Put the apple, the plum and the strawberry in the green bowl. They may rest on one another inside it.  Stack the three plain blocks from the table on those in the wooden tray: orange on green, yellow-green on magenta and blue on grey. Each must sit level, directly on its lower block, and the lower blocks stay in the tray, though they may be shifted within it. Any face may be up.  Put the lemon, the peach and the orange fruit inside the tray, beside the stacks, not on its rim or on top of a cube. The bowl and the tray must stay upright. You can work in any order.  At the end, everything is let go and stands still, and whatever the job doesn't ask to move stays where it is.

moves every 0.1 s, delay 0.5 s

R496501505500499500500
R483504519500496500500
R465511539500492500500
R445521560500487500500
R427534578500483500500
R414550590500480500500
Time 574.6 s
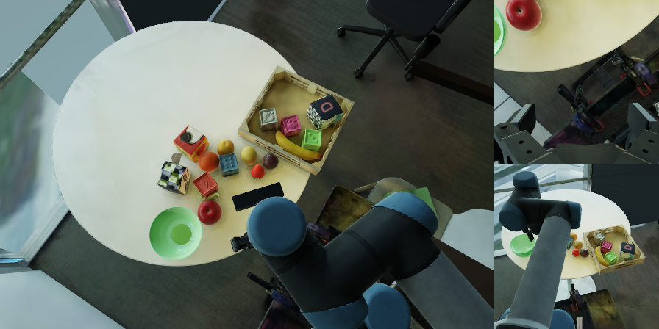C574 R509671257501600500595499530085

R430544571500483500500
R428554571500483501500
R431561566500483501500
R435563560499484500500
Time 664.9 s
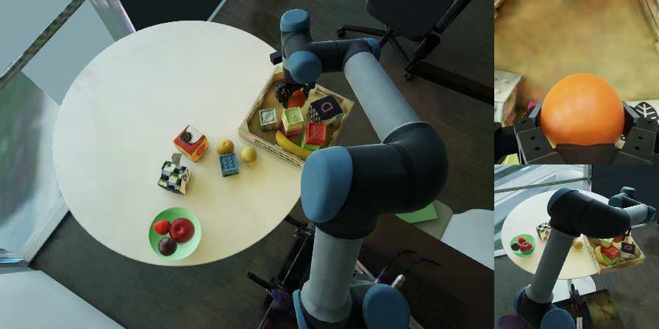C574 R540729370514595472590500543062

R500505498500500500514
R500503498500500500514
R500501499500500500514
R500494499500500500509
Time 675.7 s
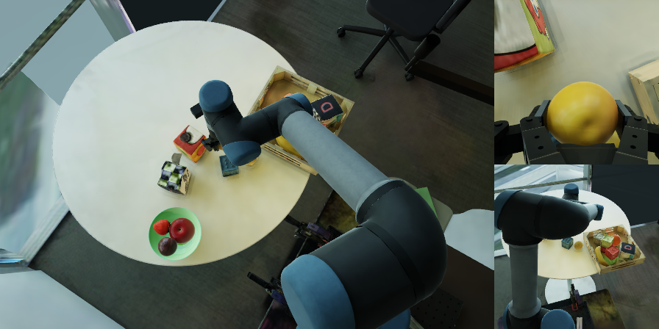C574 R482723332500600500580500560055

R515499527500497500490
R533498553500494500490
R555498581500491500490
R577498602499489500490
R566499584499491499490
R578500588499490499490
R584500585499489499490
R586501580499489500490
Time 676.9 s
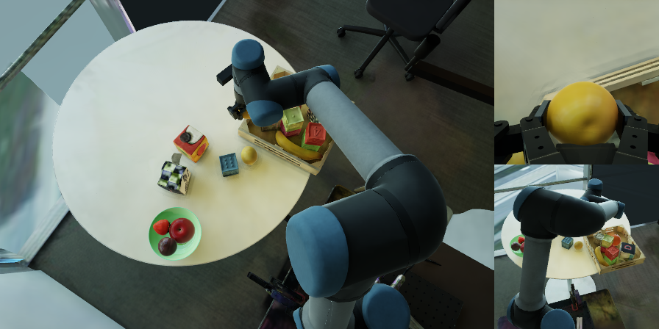C574 R502720360500600501573500568055

R508506505
R503506501
R501506500
R500505499
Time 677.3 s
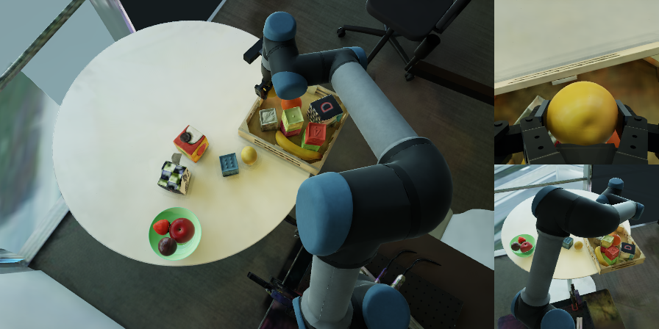C574 R520719377500600501568499573055

R500504499
R500502499
hold
hold
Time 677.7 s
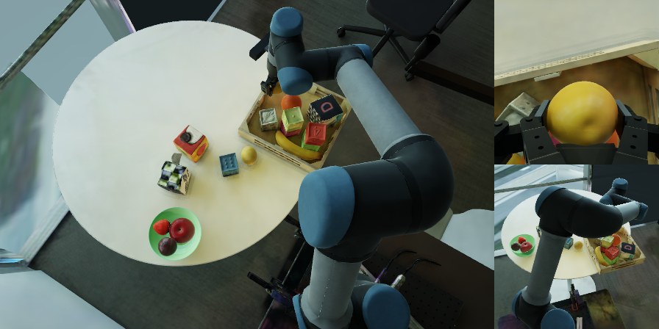C574 R523719379500600501567499574055

hold
hold
R500505500
R500511500
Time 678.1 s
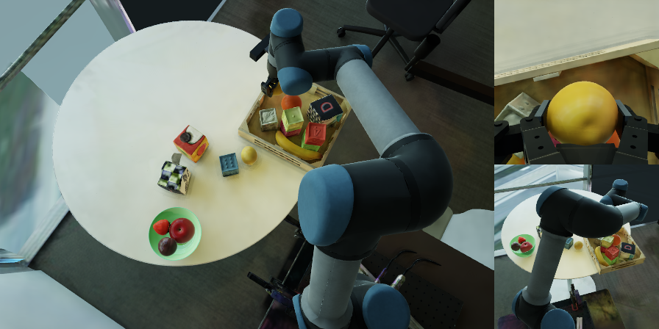C574 R523720379500600500567500574055

R500517500
R500522500
R500524500
R500526499
R500526499
R500526499
R500525499
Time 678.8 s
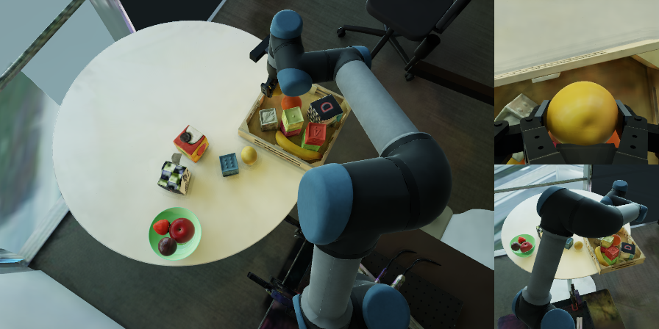C574 R523722379500600500567500574055

R500523499
R500522499
R500520499
R500516499
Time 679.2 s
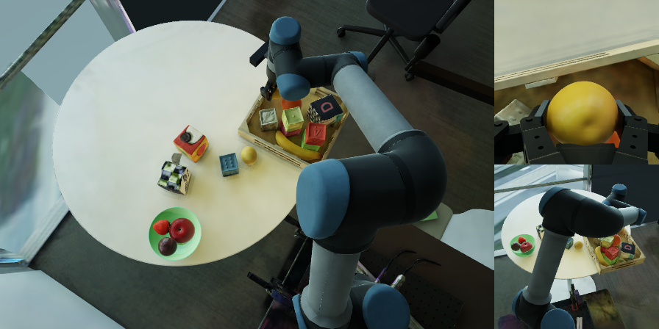C574 R523728379500600500567500574055

R500511499
R500507499500501500514
R500504499500501500509
R500503499500501500509
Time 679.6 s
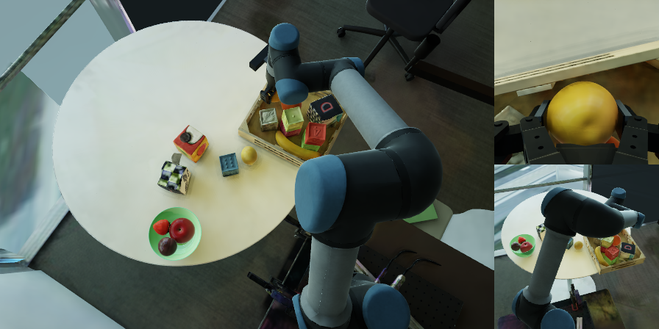C574 R523733379500600500567500574055

R500502499500500500509
R500495499
R500488499
R500482499
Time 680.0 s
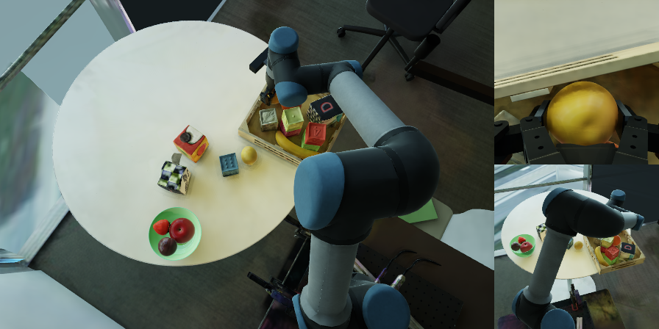C574 R523736379500600500567500574055

R500476500
R499471501
R499474502
R499473503
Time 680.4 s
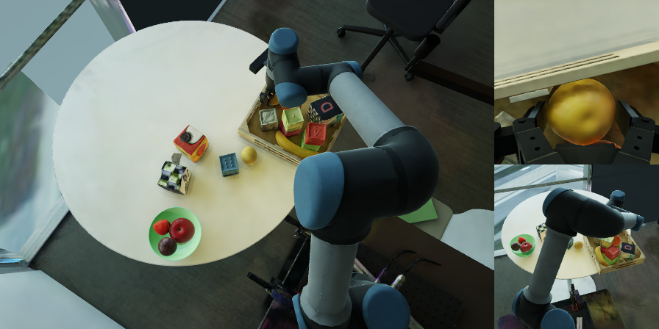C574 R523736379500600500567500574064

R499472503
R499476503
R499480502
R499485502
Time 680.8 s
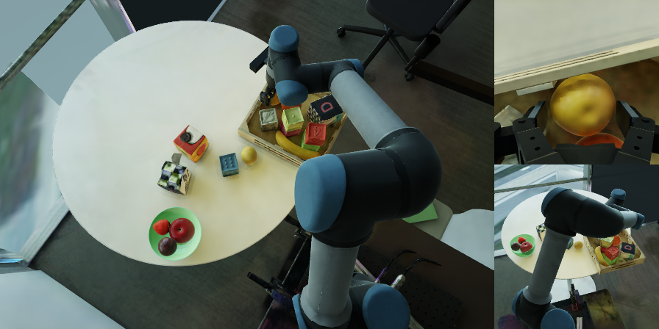C574 R523733378500600499567501574064

R499488502
R499490502
R499491502
R499492502
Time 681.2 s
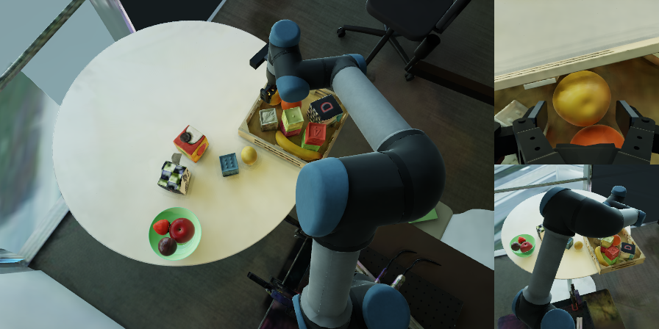C574 R523729379500600499567501574064

R499494502
R500496501
hold
hold
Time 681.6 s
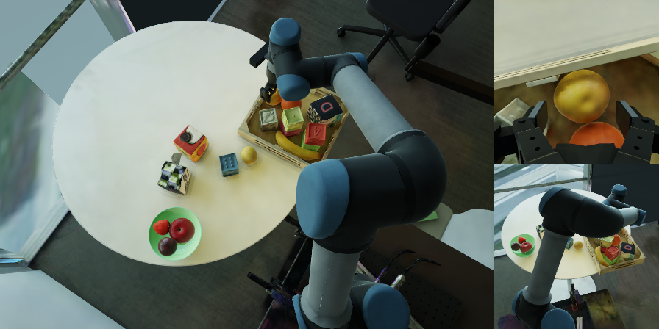C574 R523728379500600499567501574064

hold
hold
R500502500
hold
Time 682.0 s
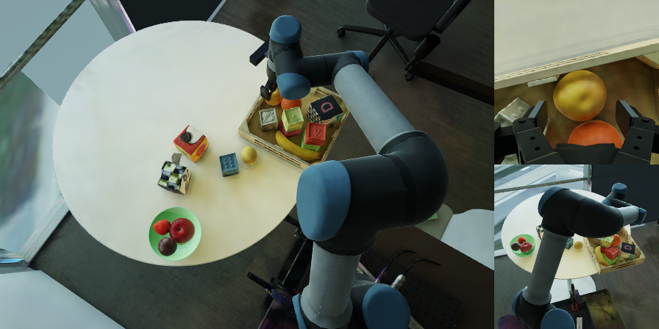C574 R523726379500600500567500574064

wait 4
R492501492499497500500
R473499472499486500500
R448497442499472500500
R424494407500456500500
R434494418500461500500
R426493395501452500500
R427494379501447500500
R443495400501456500500
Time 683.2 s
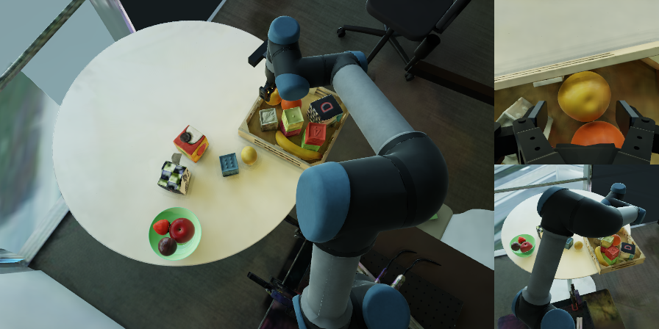C574 R521726377500600500564500577064

R447496390500453500500
R457498395500456500500
R466499410500463500500
R478499435500473500500
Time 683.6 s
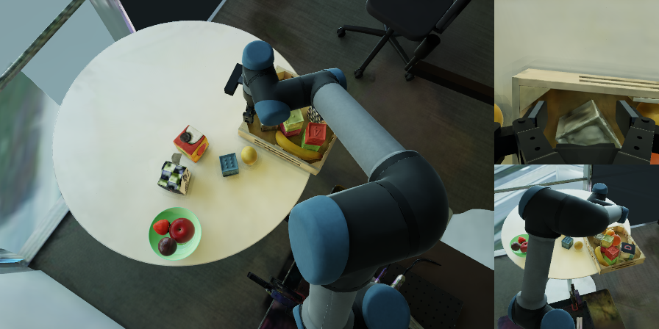C574 R503725357500600499534501594064

R487499459501484500500
R494498478501491500500
R498498489501496500500
R499498494
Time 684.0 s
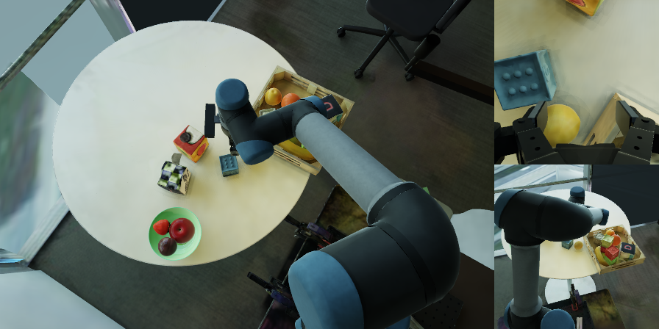C574 R489724331500600499496501600064

R500498497
R501499498
R501499500
hold
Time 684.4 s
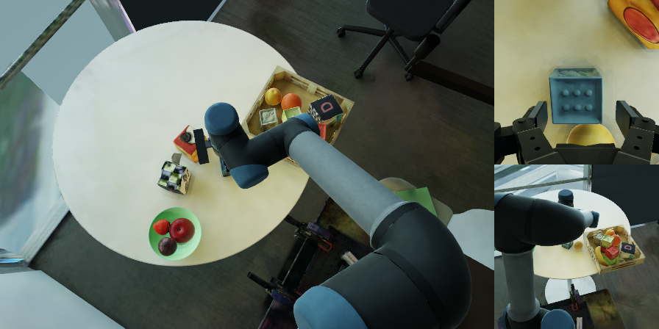C574 R485724319500600499478501598064

hold
hold
hold
R500506501500500500509
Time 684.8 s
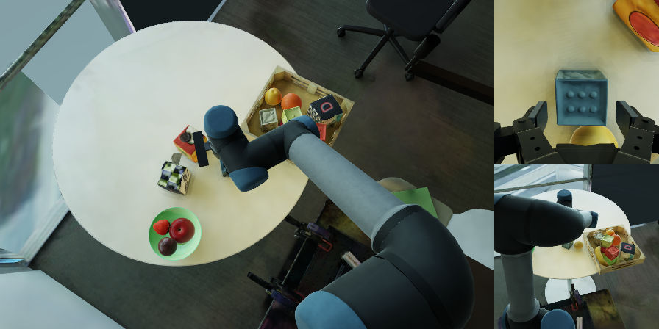C574 R485724317500600500477500597064

R500512501500500500509
R500518501500500500509
R500523500499500500509
R501526500
R501528499
R501529499
R501529499
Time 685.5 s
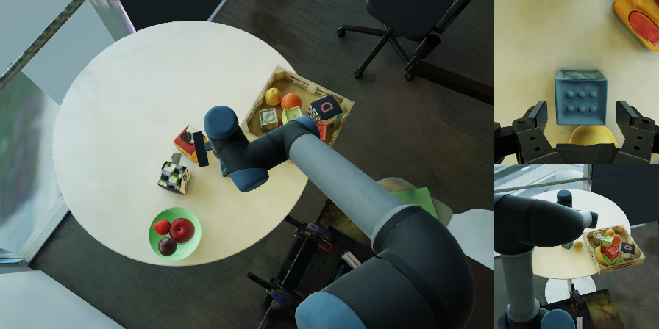C574 R485724318500600501477499597068

R500523499
R500517499
R500511499
R500508499
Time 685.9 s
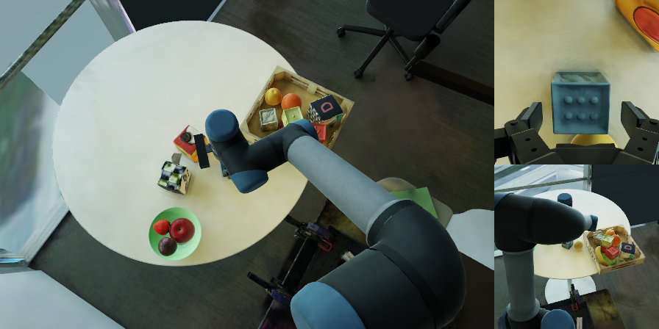C574 R485729318500600501477499597073

R500506499
R500505499
R500503499
R500499499
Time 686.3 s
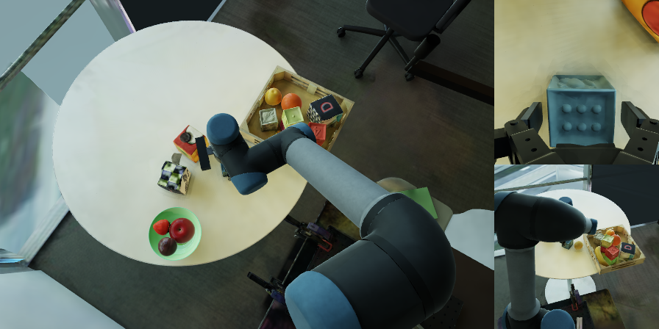C574 R485734318500600501477499597073

R501496500
R501495500500500500460
R500495500500500500460
R500495501501500500460
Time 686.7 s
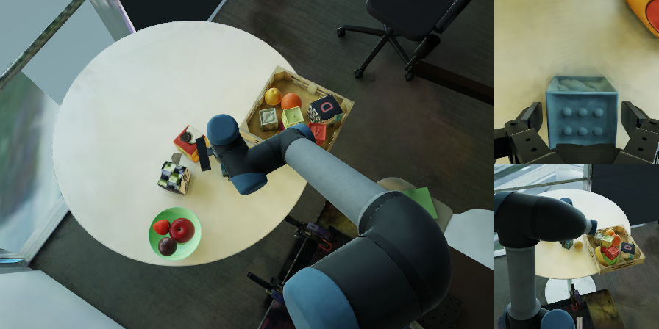C574 R485736318500600500477500597073

R500495501
R499495501501500500460
R499495501501500500460
R499495501501500500460
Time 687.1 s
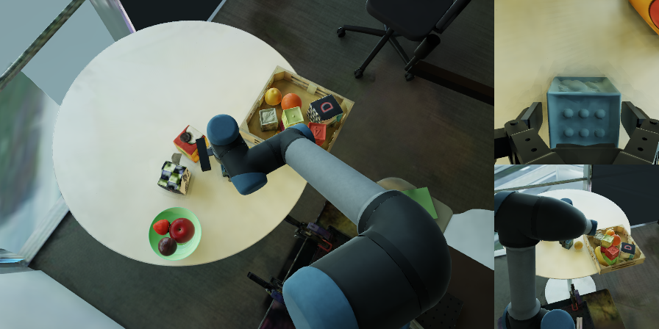C574 R485736317500600499477501597072

R499495501501500500460
R499495501
R499495501
R499495501
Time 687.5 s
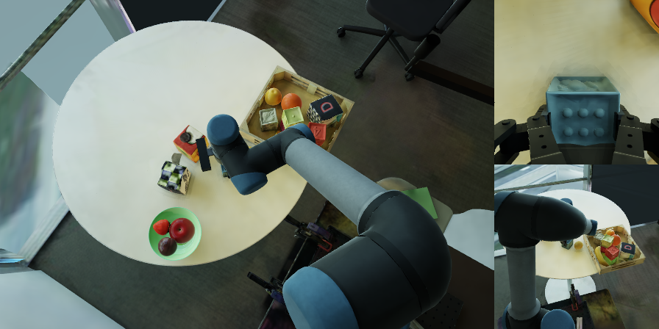C574 R485736317500600499477501597046

R499495501
R499489501
R499483501
R499477501
R499473502
R499470502
R499469502
R499468502
R499470502
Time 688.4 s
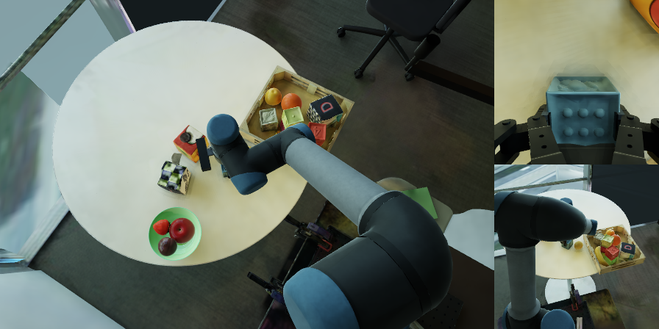C574 R485735317500600499477501597046

R499476502
R499481502
R499486502
R499489502
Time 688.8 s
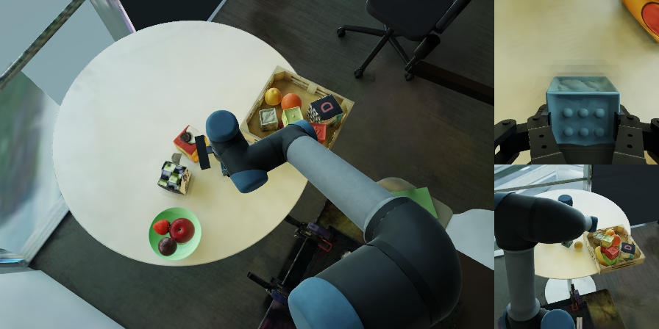C574 R485730317501600499477501597046

R499491502
R499492502
R499493502
R499495502
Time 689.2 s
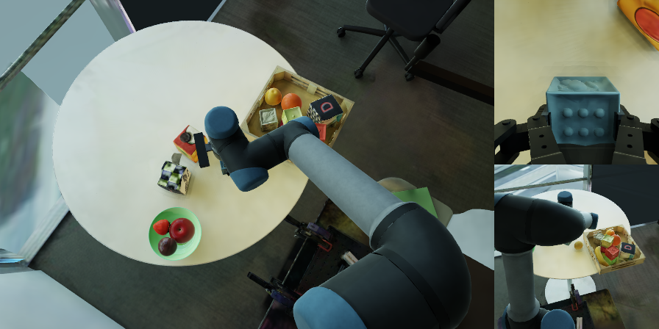C574 R485726317501600499477501597046

R499497501
hold
hold
hold
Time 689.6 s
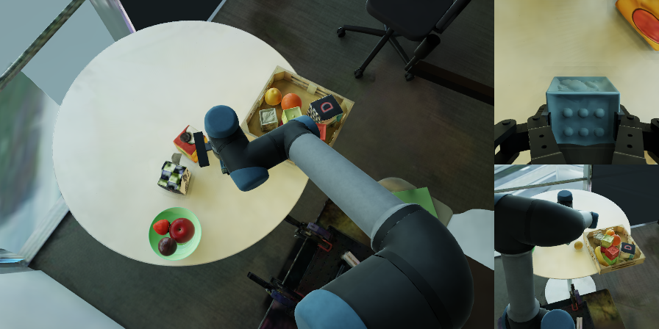C574 R485724317500600499477501597046

hold
hold
hold
hold
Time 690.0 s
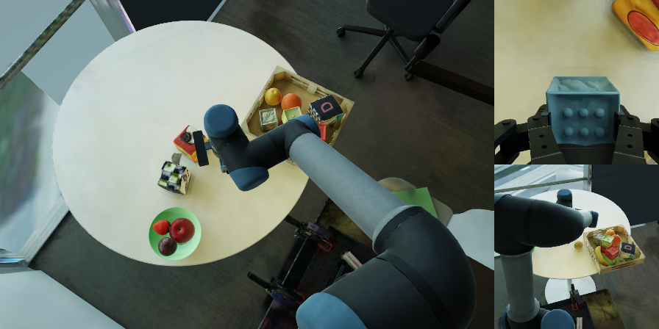C574 R485723318500600500477500597046

R508495514
R530480548500502500490
R563460589500503500490
R560463583
R587450603499503500490
R570461577
R586455582499503500490
R579460569
R562470551
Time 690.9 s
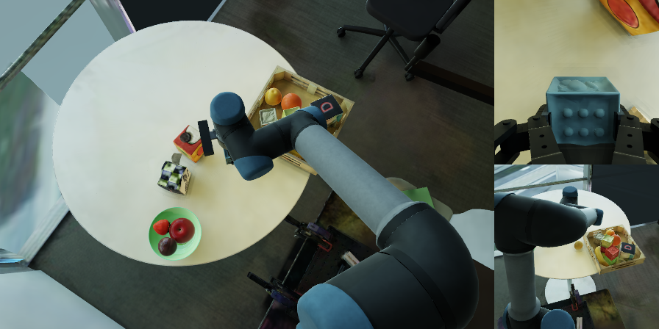C574 R491719327500600500478500598045

R542481533
R524491518
R512497509
R505500503
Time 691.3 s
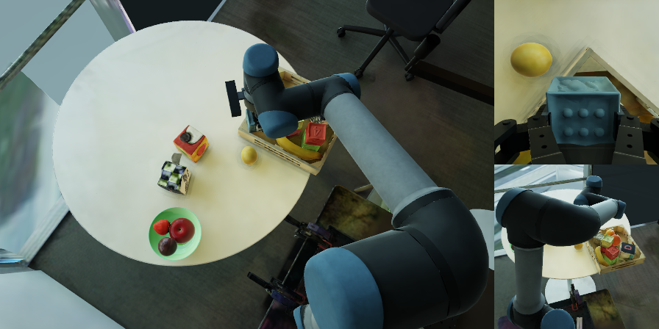C574 R509708348500600500480500598046

hold
R497502498
R496502497
R495502497
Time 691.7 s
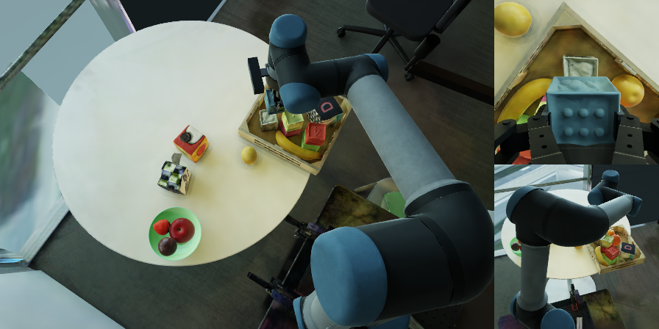C574 R521701358500600500482500598046

R496502497
R497502497
R498501498
hold
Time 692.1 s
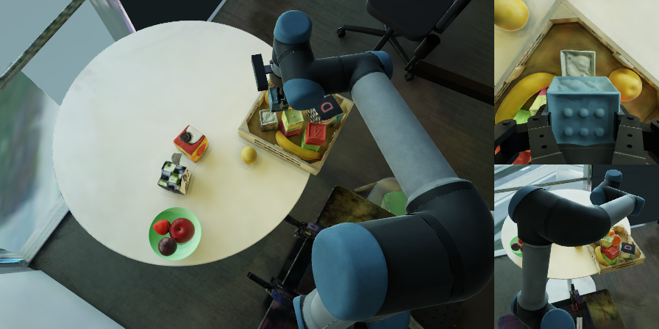C574 R523701359500600500482500598046

hold
hold
hold
hold
R496502500
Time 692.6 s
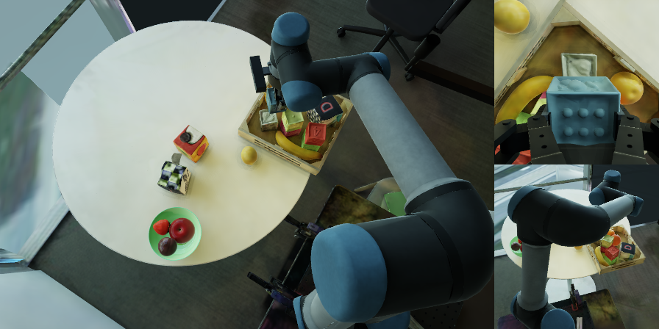C574 R522702359500600500482500598046

R491505499500501500490
R486509498
R486510498500502500490
R489515498
R493519498
R496522499
R498525499
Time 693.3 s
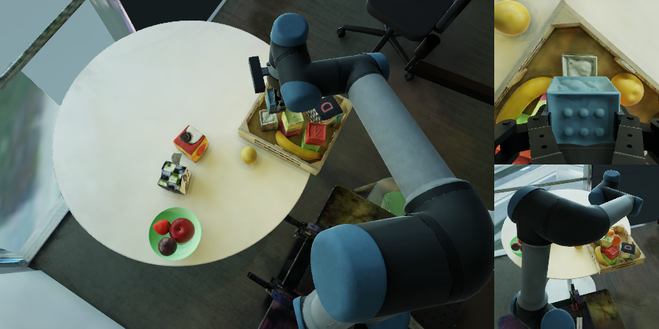C574 R521702358500600500482500598046

R498526500
R499526500
R499526500
R499524500
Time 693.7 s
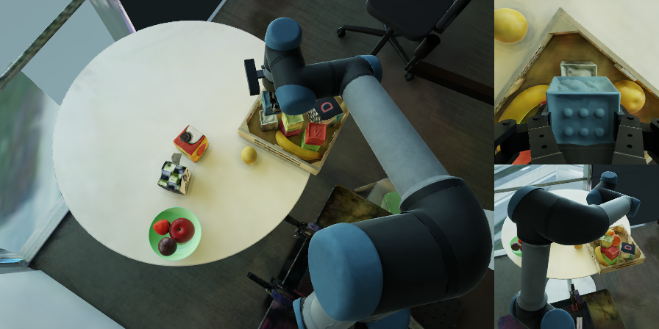C574 R518705358500600500483500599046

R499521499
R500517499
R500513499
R500513500
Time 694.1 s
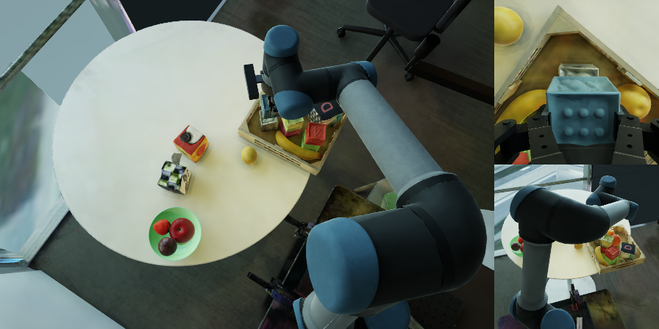C574 R518710358500600500483500599046

R500513500
R500512500
R500510500
R500507500
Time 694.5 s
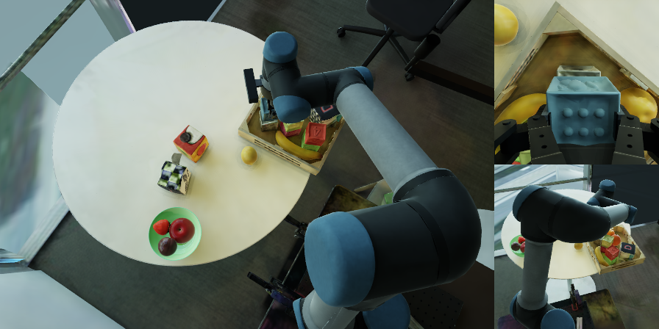C574 R518715358500600500483500599046

R500505500500500500522
R500504500500500500522
R500502500500500500522
R500501500500500500522
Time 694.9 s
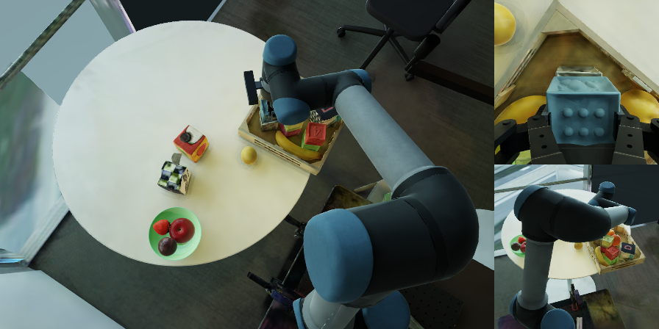C574 R518717358500600500483500599046

R500494500500500500516
R500488500
R500485500
R500479500500500500512
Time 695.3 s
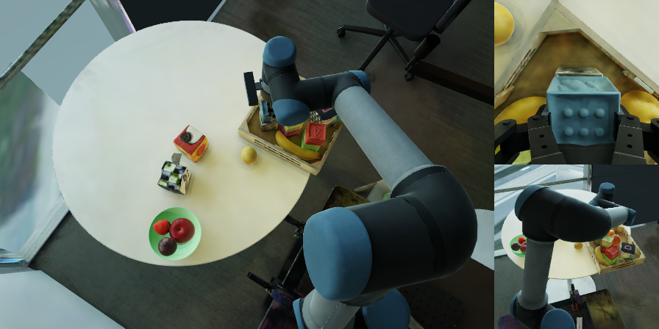C574 R518719358500600500483500599049

R499475501501500500512
R499477501501500500512
R499481501501500500511
R499486501
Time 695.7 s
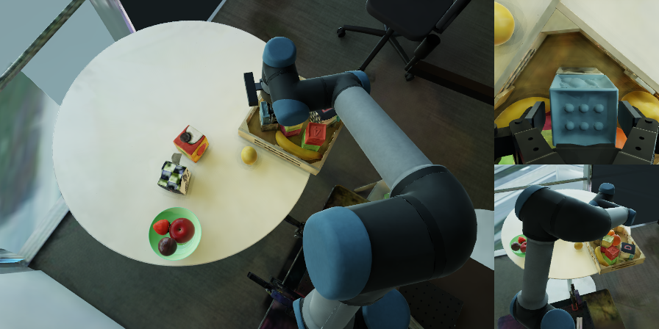C574 R518719358500600499483501599068

R500489502
R500491502
R500492502
R500493502
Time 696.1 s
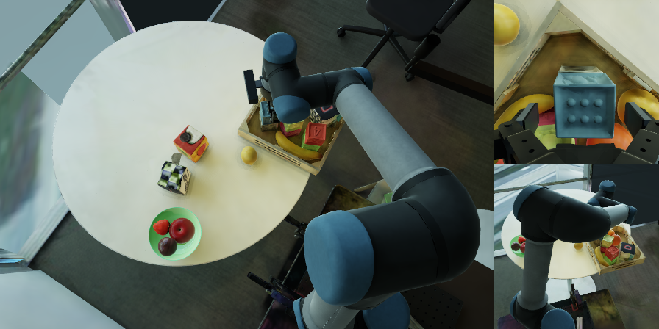C574 R518715357500600499483501599079

R500494501
R500497501
hold
hold
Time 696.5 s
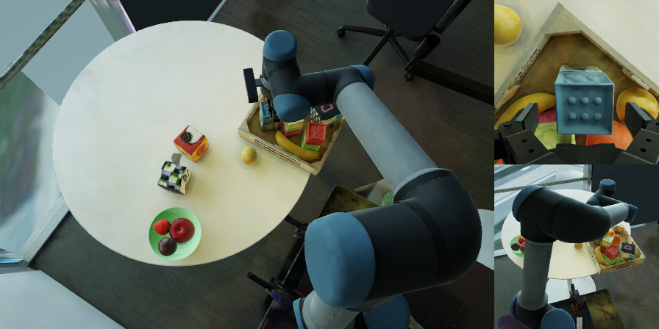C574 R518714357500600499483501599080

hold
hold
hold
hold
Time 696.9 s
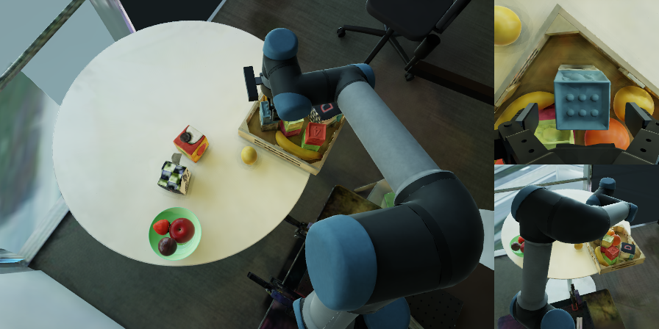C574 R518712358500600500483500599080

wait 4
R487502480500496500500
R463504437500487500500
R444507393500479500500
R449505402500480500500
R455505403500481500500
R472503433500487500500
R483501457500492500500
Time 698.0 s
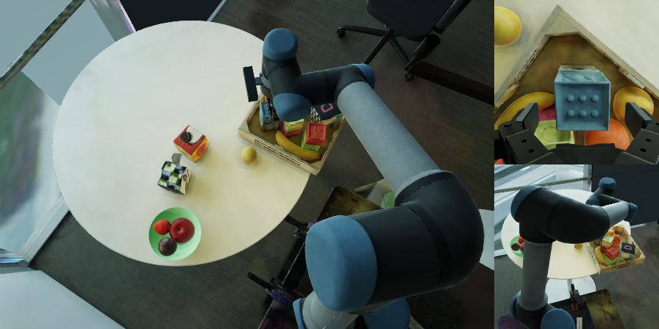C574 R517712357500600500483500598080

R492499476500495500500
R496498488
R499498495
R499498498
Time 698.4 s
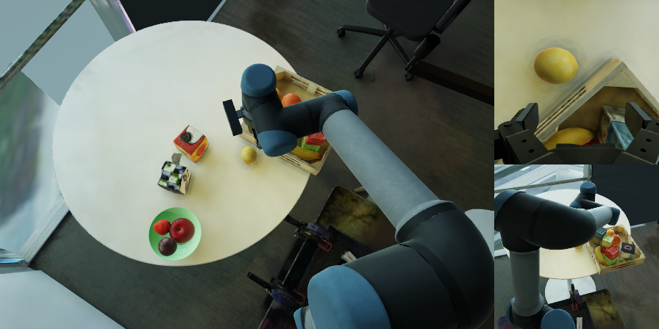C574 R505714334500600500467500595080

R500498499
hold
hold
hold
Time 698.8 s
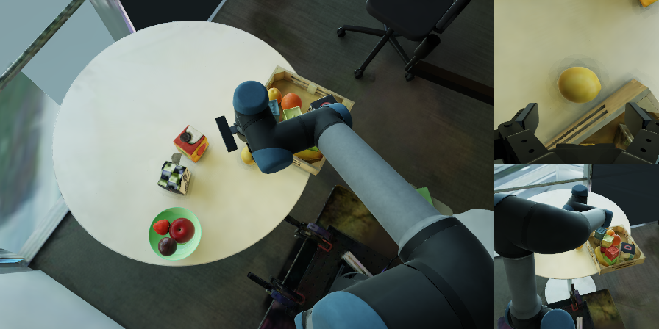C574 R501714326501600499463501593080

hold
hold
hold
R500506501
